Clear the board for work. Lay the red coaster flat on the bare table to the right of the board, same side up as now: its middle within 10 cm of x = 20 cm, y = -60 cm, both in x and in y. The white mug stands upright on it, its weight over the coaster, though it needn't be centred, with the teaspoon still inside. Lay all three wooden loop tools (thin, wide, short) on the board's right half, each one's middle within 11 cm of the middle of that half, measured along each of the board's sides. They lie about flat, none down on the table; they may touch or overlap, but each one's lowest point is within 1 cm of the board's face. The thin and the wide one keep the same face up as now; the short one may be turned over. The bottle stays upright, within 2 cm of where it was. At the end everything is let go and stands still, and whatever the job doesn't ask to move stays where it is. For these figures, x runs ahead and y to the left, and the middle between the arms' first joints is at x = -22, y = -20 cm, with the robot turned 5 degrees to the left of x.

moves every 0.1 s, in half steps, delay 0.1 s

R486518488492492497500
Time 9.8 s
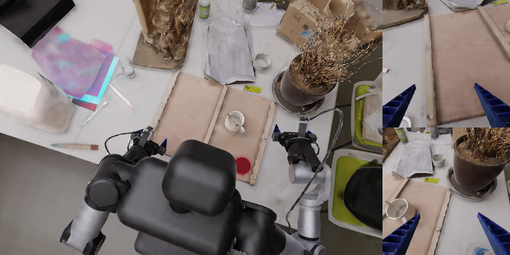C574 R605771328504559580600500495104e595742210 L462804327536560571588503453104e411739221

R470536475487482495500
R463546468482480494500
R465546469482480494500
R464546470482480494500
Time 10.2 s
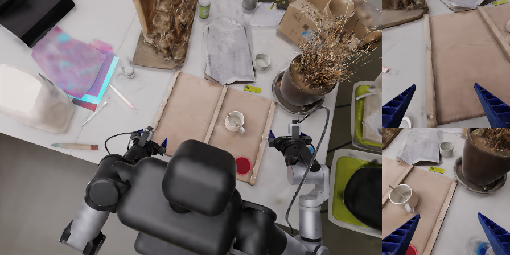C574 R599777323498566575600496507104e596740209 L462804327536560571588503453104e411739221

R465548469482480494500
R463546468483480496500
R465546467482480494500
R467546468482480494500
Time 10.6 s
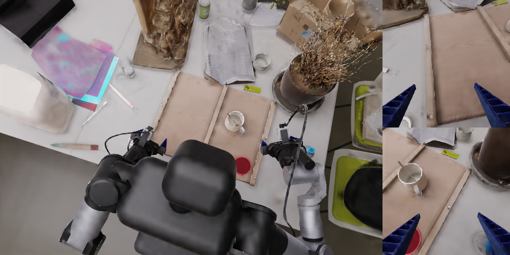C574 R592787317490575565597493522104e598738209 L462804327536560571588503453104e411739221

R466544471482480494500
R466544471482480494500
R464542471484478493500
R466542471484480493500
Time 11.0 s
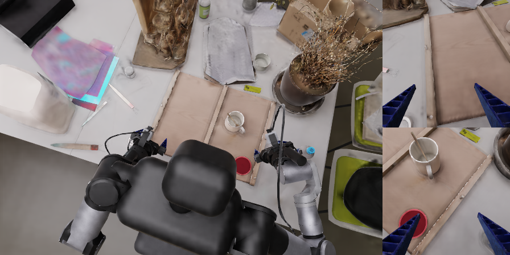C574 R585796311485583553592493538104e599737211 L462804327536560571588503453104e411739221

R466544471484480493500
R466544471482480494500
R464542470482480494500
R463540472485478495500
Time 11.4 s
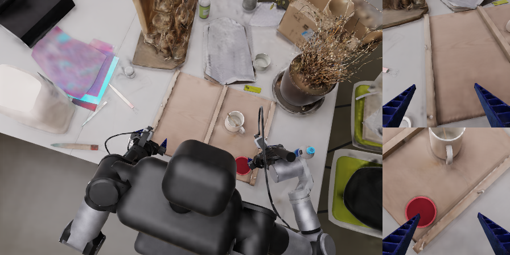C574 R578805304482590540586494552104e600738214 L462804327536560571588503453104e411739221

R462540470485478495500
R480524482490490498500
R481520484490490498500
R477524481490488496500
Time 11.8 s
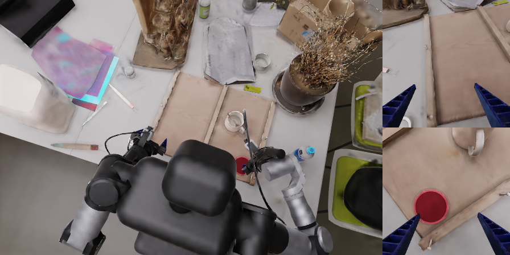C574 R572812299481594529579497562104e599740218 L462804327536560571588503453104e411739221

R475522482490488498500
R486512488495492498500
R490510491497494499500
R485510491497494499500
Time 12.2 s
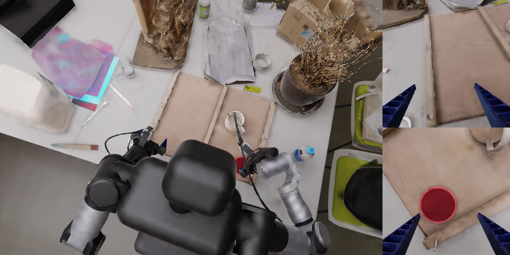C574 R568816296481595523574499567104e598742221 L462804327536560571588503453104e411739221

R485510491496496500500
R488508492497496499500
R491508493
R490508491497498499500
